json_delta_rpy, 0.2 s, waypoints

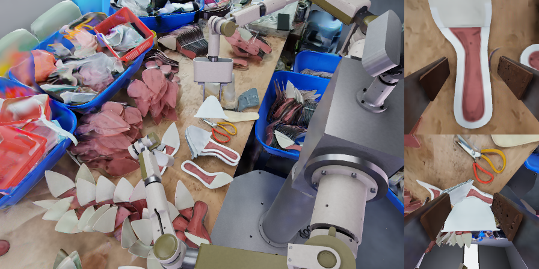R 461 -195 215, -12 32 -94, -93 -38 0, 57. L 578 45 25, 0 -49 -87, -100 1 0, 70. Camera 175 547 1073, 24 -53 -81, -91 -41 0

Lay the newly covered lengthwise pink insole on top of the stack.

{"right": {"position": {"x": 0.0, "y": 0.1, "z": -0.1}, "grip": 0.38}, "left": {"position": {"x": -0.6, "y": -2.8, "z": 0.0}, "rotation": {"roll": -0.5, "pitch": 0.0, "yaw": -0.3}}}
